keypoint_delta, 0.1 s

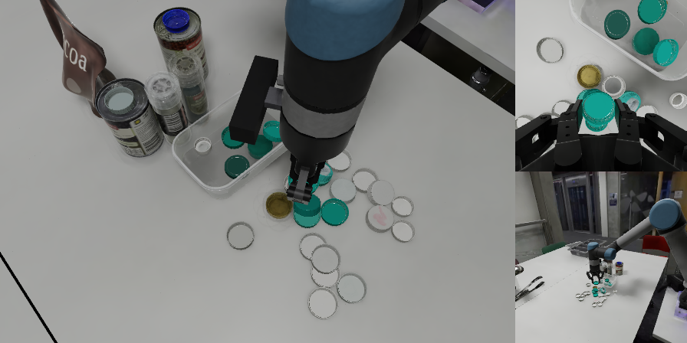R 59 457 226, 1 100 0, 27 0 96, 36. Camera 547, -1 89 46, 100 1 0

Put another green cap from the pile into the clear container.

R410503552507500535493501464
